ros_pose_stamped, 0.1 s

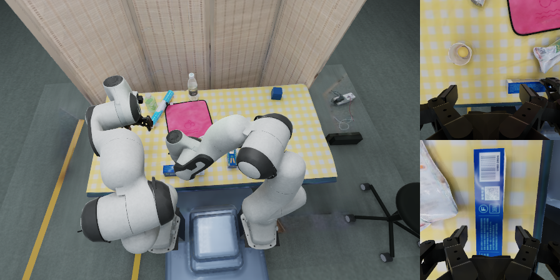R 262 138 86, 0 0 -100, -100 -3 0, 66. L 370 326 303, -1 0 -100, 1 -100 0, 85. Camera -195 2 1211, 48 -1 -88, -3 -100 -1
right_pose: {position: {x: 0.2624, y: 0.1382, z: 0.0864}, orientation: {x: 0.718, y: -0.696, z: 0.001, w: 0.001}}
right_gripper: {position: 0.0658}
left_pose: {position: {x: 0.3696, y: 0.3256, z: 0.3032}, orientation: {x: 1.000, y: 0.003, z: -0.003, w: 0.002}}
left_gripper: {position: 0.0849}

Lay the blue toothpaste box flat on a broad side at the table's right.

right_pose: {position: {x: 0.2641, y: 0.1379, z: 0.0605}, orientation: {x: 0.718, y: -0.696, z: 0.002, w: 0.000}}
right_gripper: {position: 0.0660}
